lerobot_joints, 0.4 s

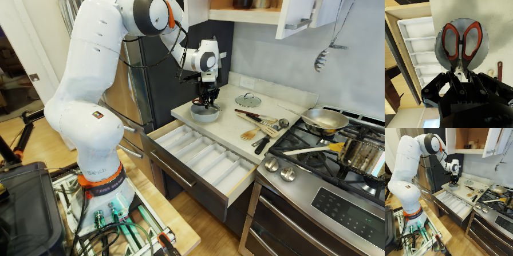R joints 15 31 -2 -103 -1 134 107, 634 153 110, 0 -2 -100, 100 -4 0, 35. Camera -47 -517 627, 52 63 -58, 76 -65 -3
{"j1.pos": 15.4, "j2.pos": 30.7, "j3.pos": -1.6, "j4.pos": -103.3, "j5.pos": -1.5, "j6.pos": 134.2, "j7.pos": 107.2, "grip.pos": 40}

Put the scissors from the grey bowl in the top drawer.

{"j1.pos": 15.2, "j2.pos": 31.1, "j3.pos": -1.5, "j4.pos": -102.4, "j5.pos": 0.0, "j6.pos": 133.8, "j7.pos": 107.0, "grip.pos": 0}
